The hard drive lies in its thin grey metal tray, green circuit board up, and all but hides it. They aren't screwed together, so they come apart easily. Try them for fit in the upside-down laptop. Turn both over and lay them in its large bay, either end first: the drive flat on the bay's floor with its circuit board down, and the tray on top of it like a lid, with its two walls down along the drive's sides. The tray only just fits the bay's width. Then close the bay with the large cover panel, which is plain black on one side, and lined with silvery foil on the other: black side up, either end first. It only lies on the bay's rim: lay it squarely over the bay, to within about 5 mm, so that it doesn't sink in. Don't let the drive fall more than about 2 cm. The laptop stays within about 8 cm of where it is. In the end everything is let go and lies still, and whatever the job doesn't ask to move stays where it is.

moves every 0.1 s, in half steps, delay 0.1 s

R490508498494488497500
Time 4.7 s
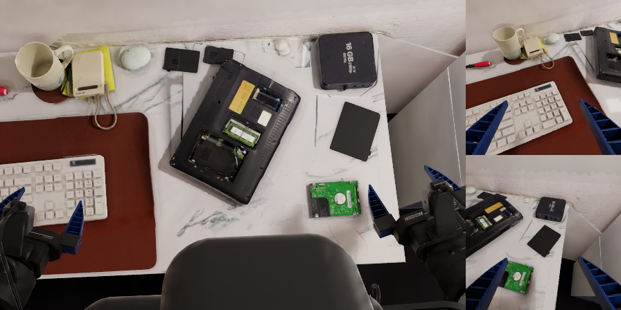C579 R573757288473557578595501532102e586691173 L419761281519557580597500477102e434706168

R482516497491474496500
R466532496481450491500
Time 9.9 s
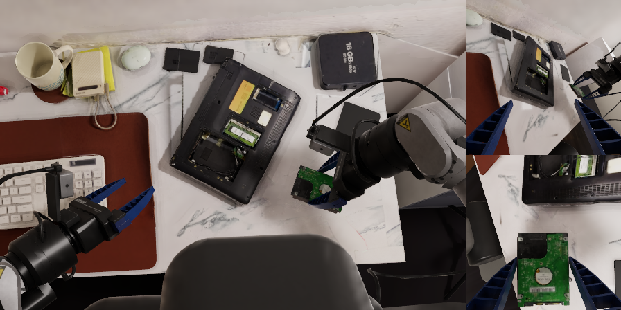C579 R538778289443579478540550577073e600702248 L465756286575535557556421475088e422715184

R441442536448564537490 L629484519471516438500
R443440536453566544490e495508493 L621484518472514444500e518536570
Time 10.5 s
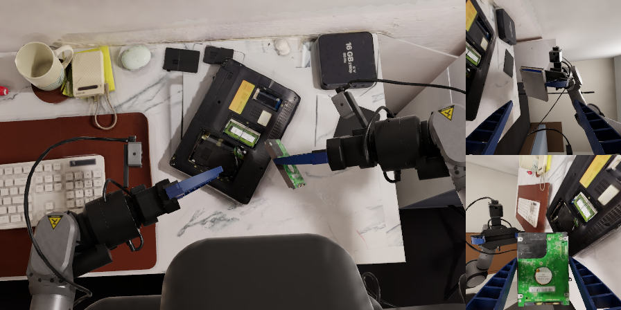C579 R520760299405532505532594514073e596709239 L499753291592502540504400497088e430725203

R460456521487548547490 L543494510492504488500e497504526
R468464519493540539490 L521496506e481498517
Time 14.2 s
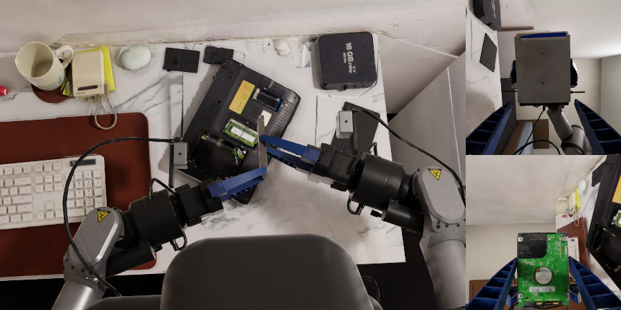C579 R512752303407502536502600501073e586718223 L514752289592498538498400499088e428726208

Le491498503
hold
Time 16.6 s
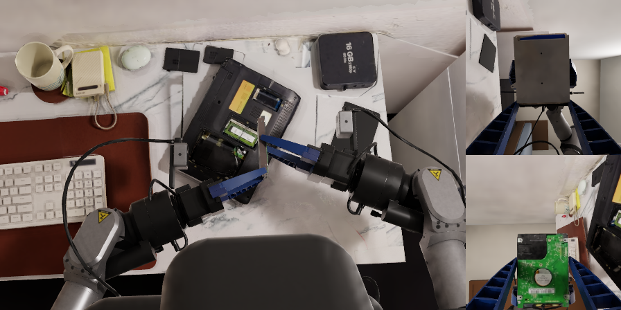C579 R512752304407502537502600501076e586718223 L514751290592498539498400499069e427725208

R500500500500500500527
R500500500500500500521
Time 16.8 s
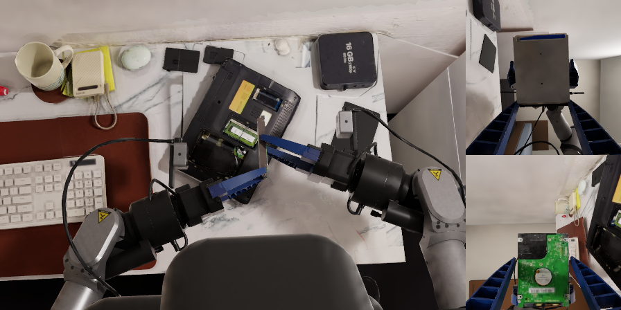C579 R512752304407502537502600501096e586718223 L514752290592498539498400499069e427725208

hold
hold
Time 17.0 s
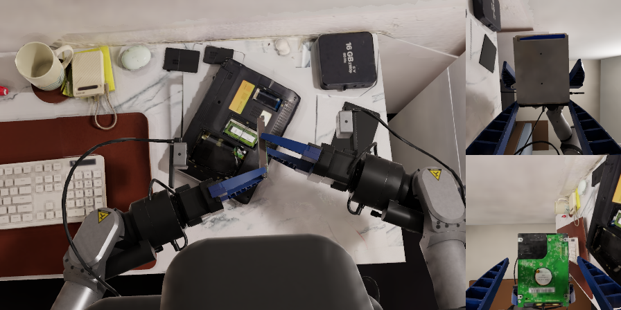C579 R512752304407502537502600501100e586718223 L514752290592498539498400499069e427725208

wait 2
R510500500
R520500502
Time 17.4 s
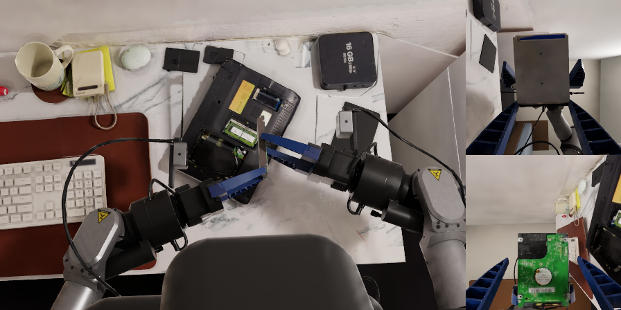C579 R513751303407501536502600501100e586717223 L514751290592498539498400499069e427725208

R542504506499500496500
R557506508497500493500
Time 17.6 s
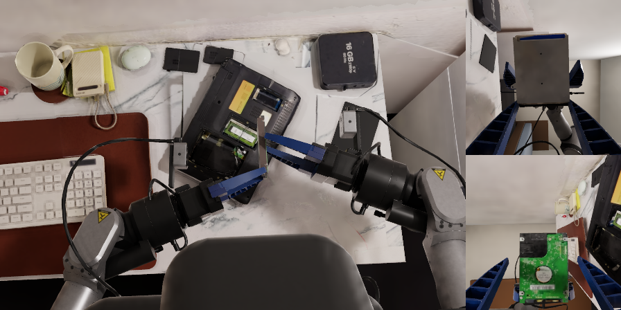C579 R516752304407502536503600501100e587717224 L514751290592498539498400499069e427725208

R582524521489500472500 L498502502499506504490
R598540530480500452500 L495504503499512508490
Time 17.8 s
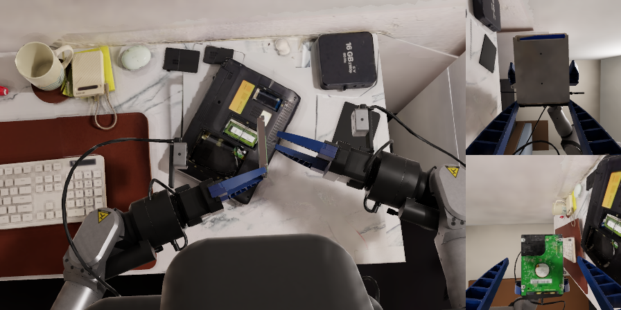C579 R524754305407511536510599496100e593713225 L514752290593499538498400500070e426725209

R606550542476498431500 L491510504501526518490e443486569
R601562547470496417500 L487514506499538526490e433476598
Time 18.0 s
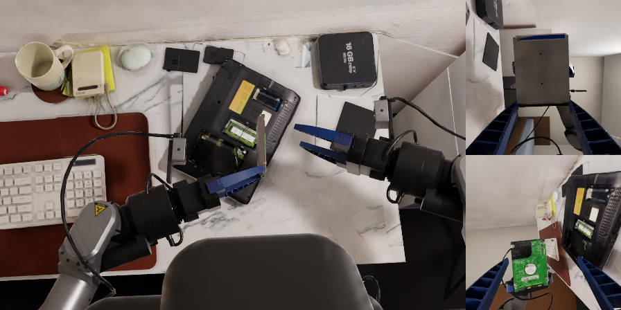C579 R535760309413536534533593486100e601706229 L513753290595504530504400501070e421724215

R598564554470494407500 L477520516503548537490
R596568556467494403500 L474522518509558542490
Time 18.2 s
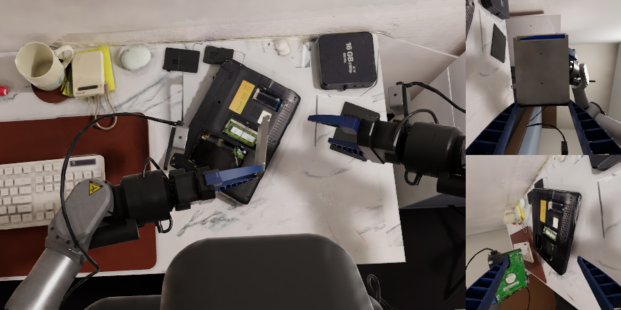C579 R545768314430566526561575475100e608696238 L511755291598516514516401499070e415721227

R589564557470494407500 L469526525516566548490
R585562558470494409500 L465528526519572550490
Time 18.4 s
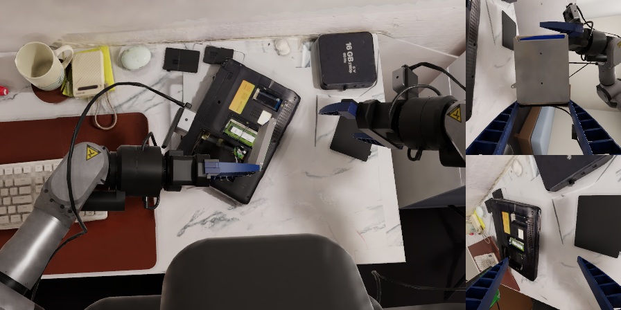C579 R556776319457589516583546469100e607689252 L507758292595531492531405489070e414715243

R566558551475494426500 L462528532530576550490
R545552545480496442500 L461528534536580547490
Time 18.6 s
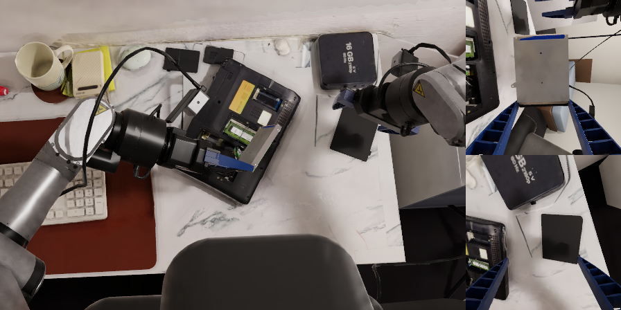C579 R563782324483598506593518467100e599688264 L502762295582549471541414470070e419708259

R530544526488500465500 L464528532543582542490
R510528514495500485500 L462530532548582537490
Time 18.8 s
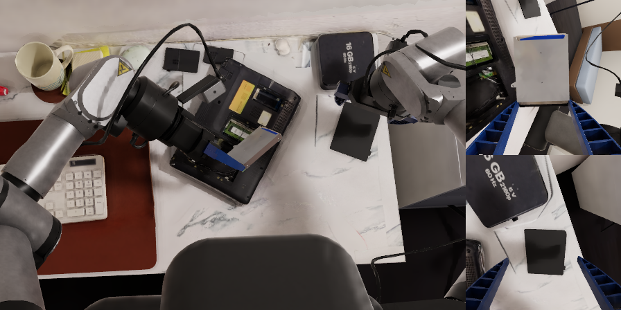C579 R566787327497600501594503467100e592689271 L498765298562566459541427445070e427700271

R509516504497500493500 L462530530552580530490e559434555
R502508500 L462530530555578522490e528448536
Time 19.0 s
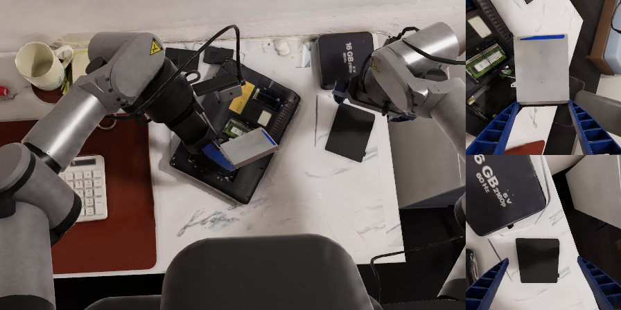C579 R567788327499600500594501467100e589690273 L495768301543580457528443423070e434693277

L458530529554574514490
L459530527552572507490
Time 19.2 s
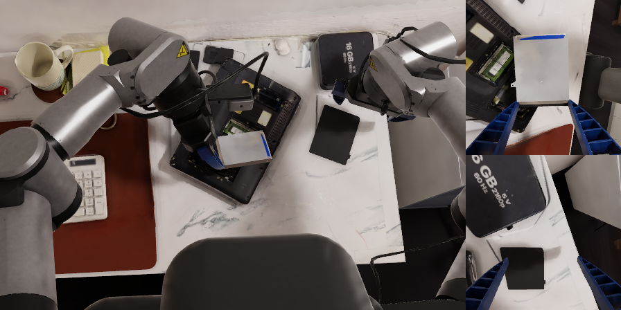C579 R567789327499600500594500467100e588690273 L490772305525591467501466406069e433689279

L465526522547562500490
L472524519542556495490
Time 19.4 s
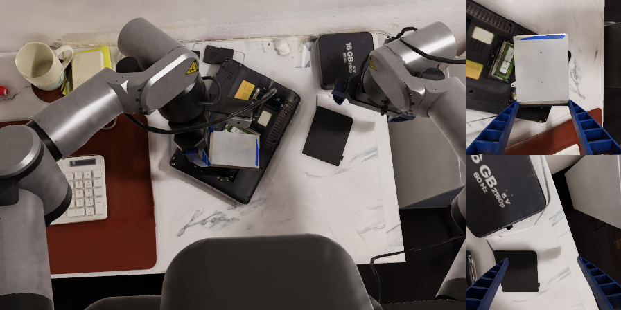C579 R567789327500600500594500467100e588690273 L487774308519596478479482404069e429689279

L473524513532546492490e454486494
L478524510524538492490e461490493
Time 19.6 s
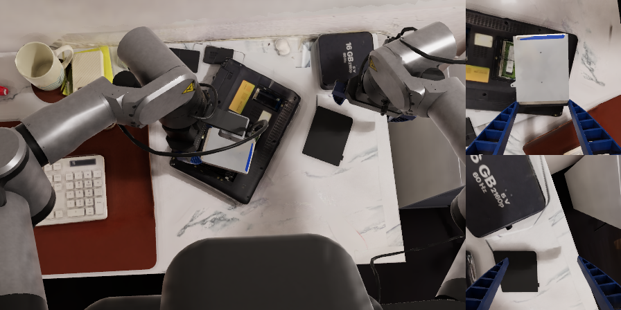C579 R568789327500600500594500467100e588690273 L485776309520597484467491406069e426688278

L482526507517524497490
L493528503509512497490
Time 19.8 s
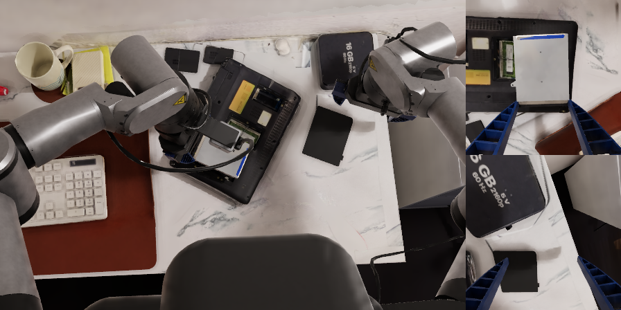C579 R568789327500600500594500467100e588690273 L483778310520597489458498409069e423688277

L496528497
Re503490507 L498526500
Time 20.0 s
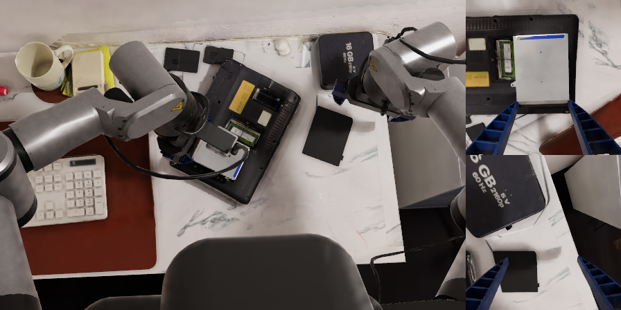C579 R568789327500600500594500467100e588690273 L482780310520597490456500410069e423689277

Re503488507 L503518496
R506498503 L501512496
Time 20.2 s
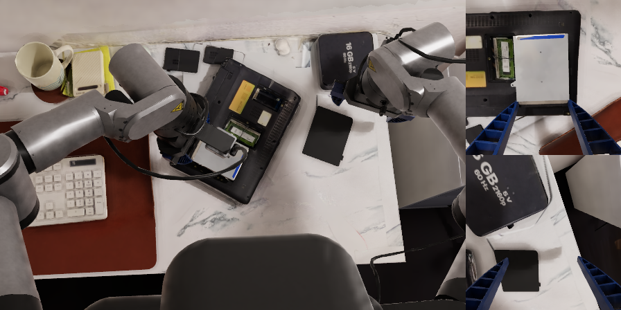C579 R567789327500600500595500468100e588689274 L483782310520597489456499410069e424689276

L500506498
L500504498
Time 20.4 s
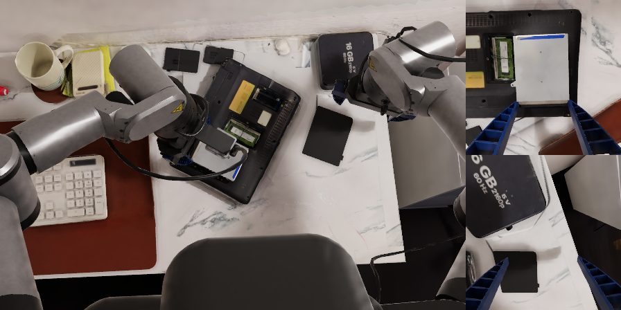C579 R568789328500600500594500467100e588689274 L482783310520597489456499410069e424690276

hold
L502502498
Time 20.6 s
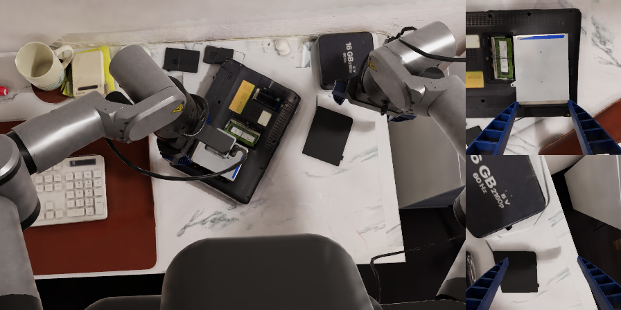C579 R567789327500600500594500467100e588689274 L482783310520597489456499410069e424690276

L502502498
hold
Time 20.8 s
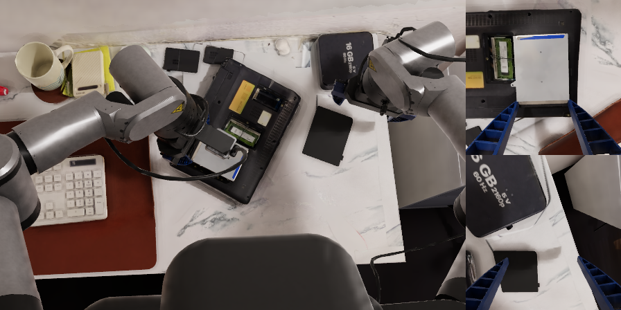C579 R567789327500600500594500467100e588689274 L483783310520597489456499410069e424690276

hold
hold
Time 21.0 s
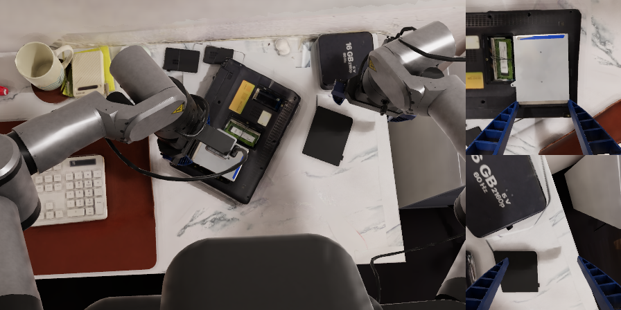C579 R567789328500600500594500467100e588689274 L483783310520597489456499410069e424690276

hold
L498504502
L495506503
L493508503498502500490
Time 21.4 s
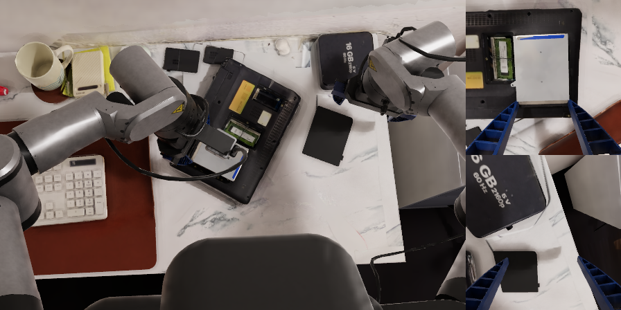C579 R567789328500600500594500467100e588689274 L482783310520597490456500410069e424690276

L495510503
L498512502
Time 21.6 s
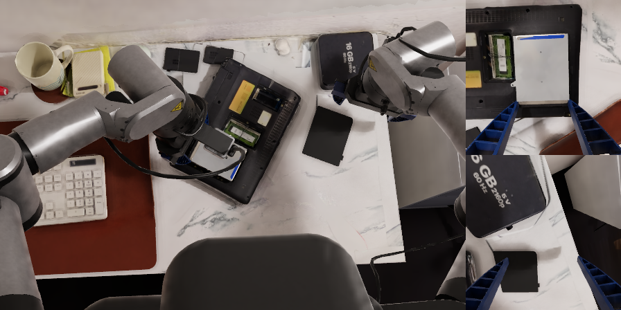C579 R567789328500600500594500467100e588689274 L481785311520597489455499411069e425691276

L502512500
L502514498
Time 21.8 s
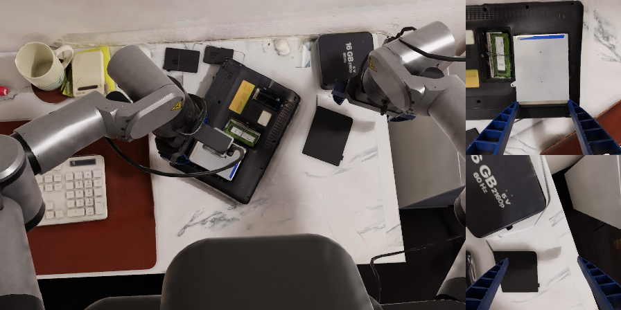C579 R567789328500600500594500467100e588689274 L481786311520597489455499411069e425691276

L500514498
L498510498
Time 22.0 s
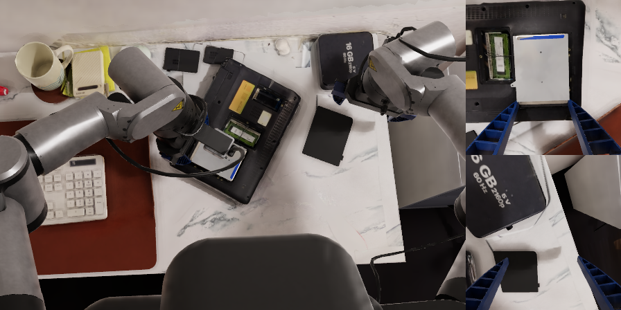C579 R567789328500600500594500467100e588689274 L482787311520597489455499411069e426692276

L500506500
hold
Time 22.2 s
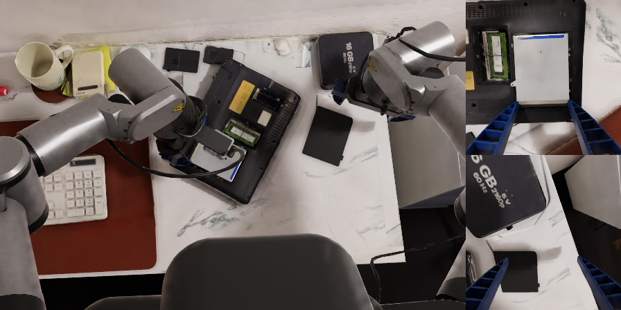C579 R567789328500600500594500467100e588689274 L482788311520597489455499411069e426692276

hold
hold
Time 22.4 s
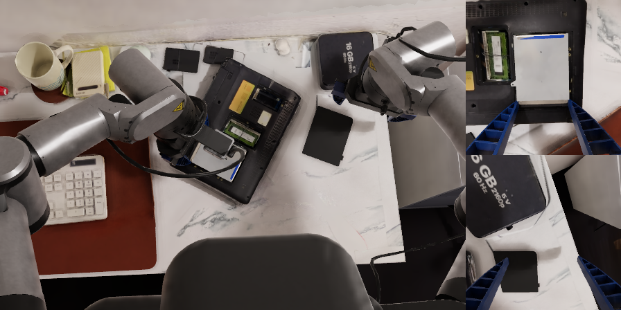C579 R567789328500600500594500467100e588689274 L482788311520597489455499411069e426692276

hold
R491500494500500500495 L500500500500502500514
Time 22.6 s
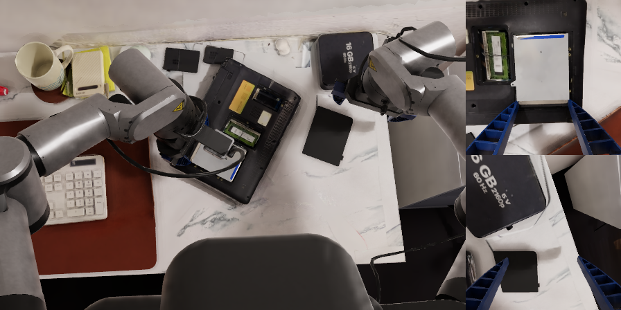C579 R567789328500600500594500467100e588689274 L482788311520597489455499411069e426692276

R484500489500500500495 L500500500500502500511
R467502478 L500500500500500500508
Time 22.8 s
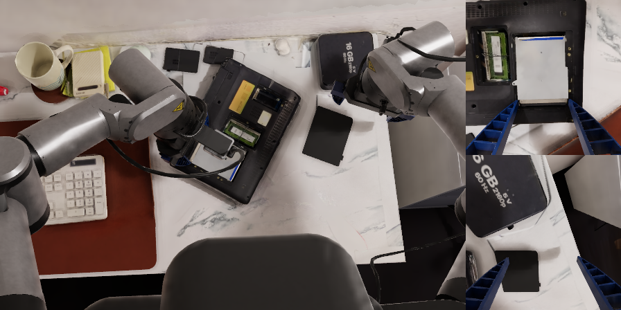C579 R566789327499600500594501467096e588689274 L482788311520597488454499411079e426692276

R457506470
R445514466 L500490500
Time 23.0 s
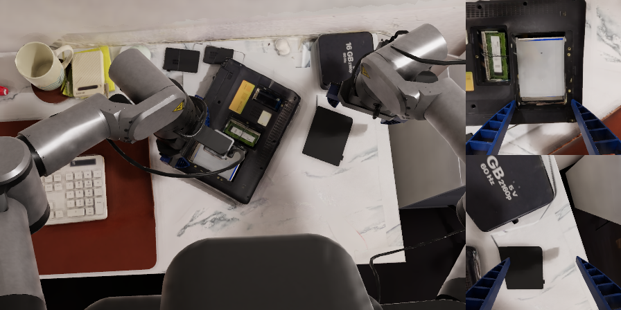C579 R562789325500600500594500466096e589689273 L482788311520597489454499411079e426692276

R442522463 L498480500
R445528466 L496462501
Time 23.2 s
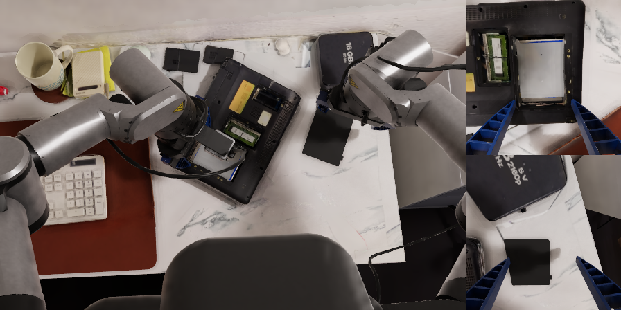C579 R556791322500600500594500466096e588691273 L482786310520597488454499411079e425691276

R453532469 L497450504
R471534481 L499444504
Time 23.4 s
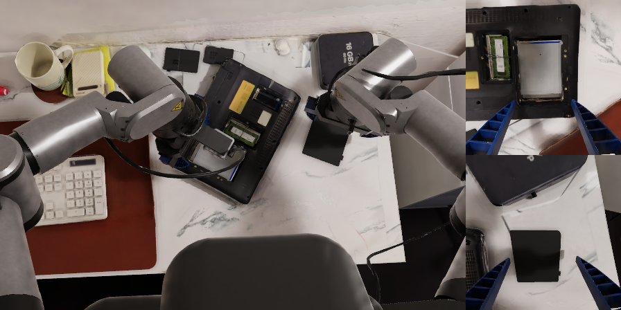C579 R551794319500600500594500467096e586693273 L482780310520597488454499411079e423689277

R484534487e480532486 L499446504
R497526495e484530485 L499460504
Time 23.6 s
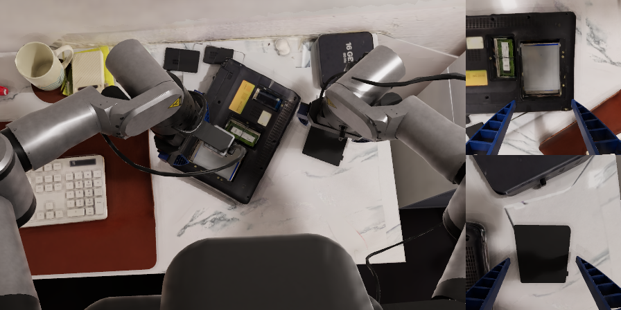C579 R551797319500600501595500467096e584695272 L482776310520597488454499411079e422687277

R494520491 L497472504
R497512495 L498486502
